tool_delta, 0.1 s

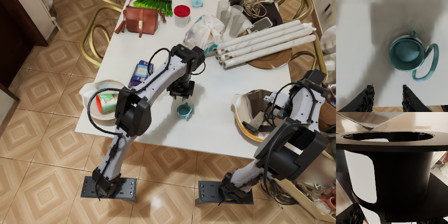R 501 717 360, 37 92 12, 59 -33 73, 50. L 58 729 447, 0 100 -1, 98 0 -21, 30. Camera 858, 1 89 46, 100 -1 0

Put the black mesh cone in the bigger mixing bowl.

R502497507500500500489 L500500500500500500499
